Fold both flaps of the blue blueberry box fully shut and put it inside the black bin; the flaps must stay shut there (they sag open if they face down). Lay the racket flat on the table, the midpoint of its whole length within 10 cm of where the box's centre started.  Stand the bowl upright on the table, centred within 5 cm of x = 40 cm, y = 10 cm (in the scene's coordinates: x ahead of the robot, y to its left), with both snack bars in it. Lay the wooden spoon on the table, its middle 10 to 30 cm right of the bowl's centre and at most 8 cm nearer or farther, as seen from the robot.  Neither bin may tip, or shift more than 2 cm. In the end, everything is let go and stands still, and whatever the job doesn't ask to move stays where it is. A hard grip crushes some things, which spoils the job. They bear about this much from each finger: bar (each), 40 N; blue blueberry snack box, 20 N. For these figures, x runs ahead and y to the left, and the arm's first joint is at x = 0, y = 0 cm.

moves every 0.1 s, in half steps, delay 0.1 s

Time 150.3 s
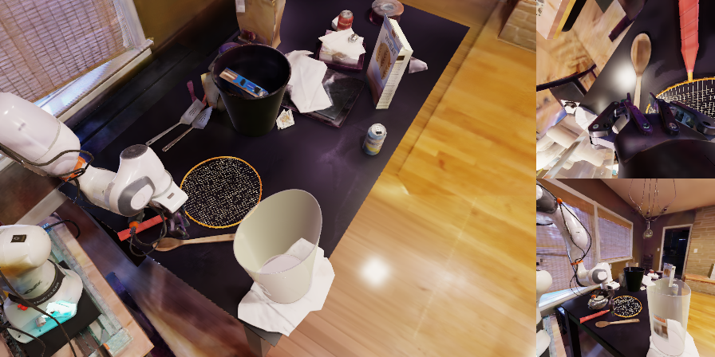C558 R433776373521596480489522597044e359623352

R430518514505492519500e508492469
R407520518505488525500e508490455
R390514522506484532500e507486442
R382504525510482534500e501484431
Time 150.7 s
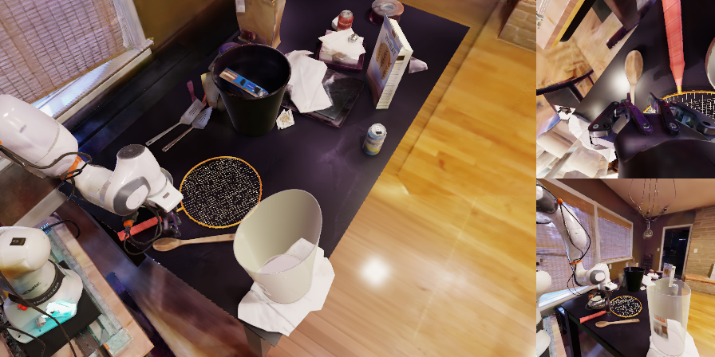C558 R426778376516597482486520597044e360622350

R377490526512478533500e490482421
R378478522513476531500e479480415
R381470519513476529500e465480412
R386464512514474525500e452482416
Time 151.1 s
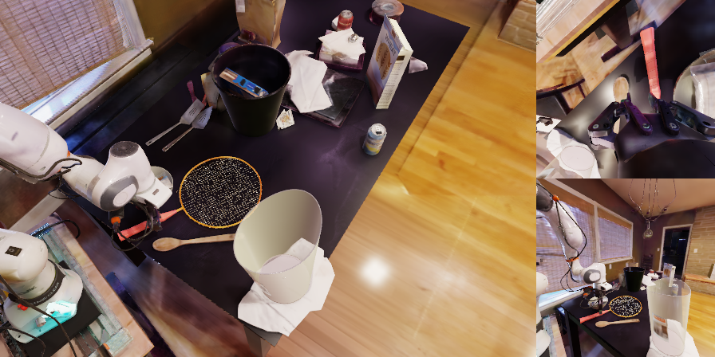C558 R407778382500599488473512596044e358620341

R398462502511474520500e443484422
R411464488509474516500e434488429
R425468478506476513500e430490438
R436474472504480509500e432494451
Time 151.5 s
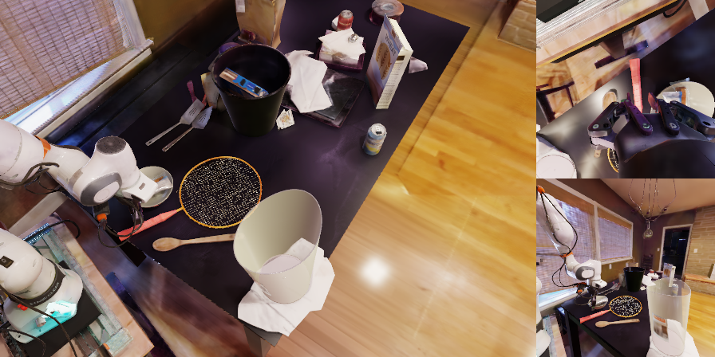C558 R394773385492599493462504592044e353618332

R449482470501482506500e436498462
R459490470499486504500e446498472
R470496474499490504500e463500481
R479500480499492504500e478500488
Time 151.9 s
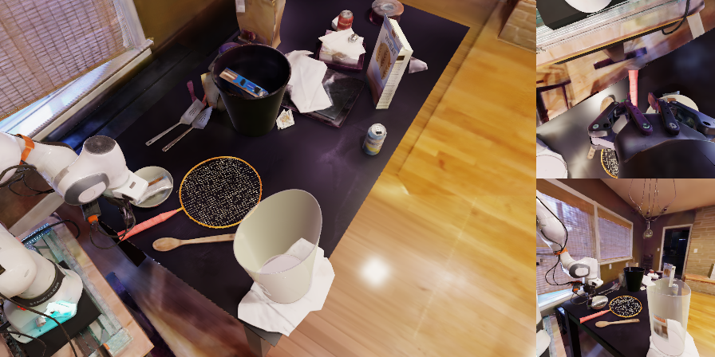C558 R387769383489599494454501589044e343617327

R485504483
R486506485
R488506488
R488508488
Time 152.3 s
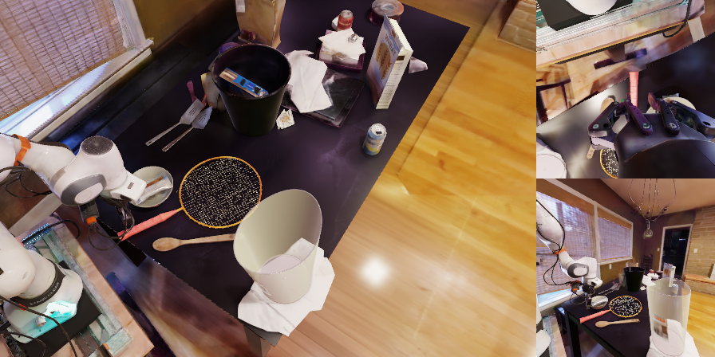C558 R386768382489599494452500588044e341617325

R490506490
R493504493
R496502497
hold
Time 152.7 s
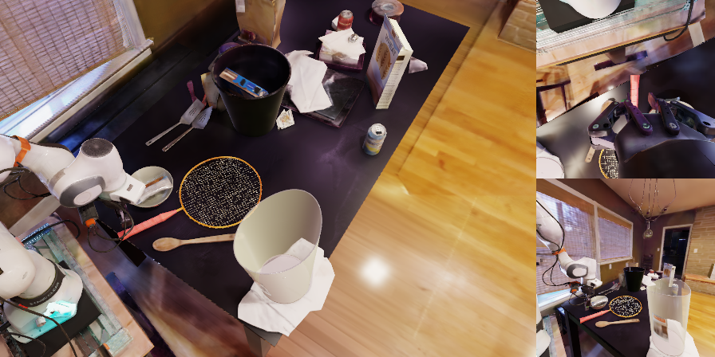C558 R385769381488599493451500587044e341617325

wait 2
R502528500
R502558500
R502558500
R502572500
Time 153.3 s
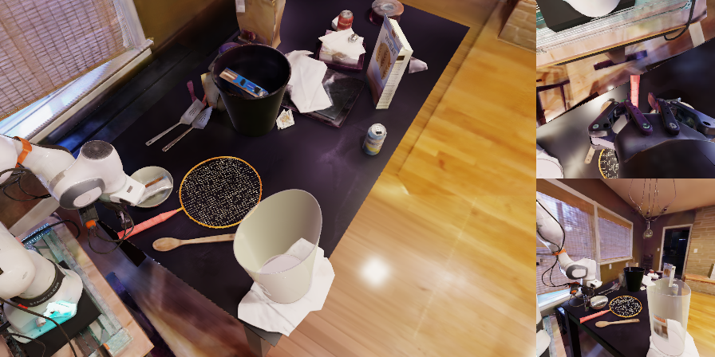C558 R384771380488599494451500587044e343617327

R503576505
R505576507
R503560507
R502554509
